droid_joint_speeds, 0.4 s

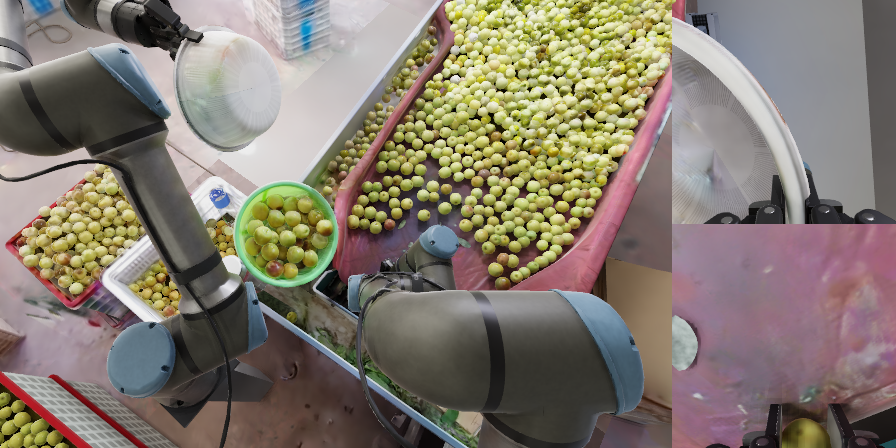R joints -52 -133 -114 -29 105 64, 443 11 13, -24 11 -96, -45 -89 1, 32. L joints -26 -137 -46 -183 52 93, 478 553 525, 23 -97 9, -2 9 100, 13. Camera 146 -44 1049, 33 26 -91, 62 -79 0

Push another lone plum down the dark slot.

[0.08, 0.05, -0.08, 0.06, 0.00, 0.07, 0.54, 0.00, 0.00, 0.00, 0.00, 0.00, 0.00, 1.00]
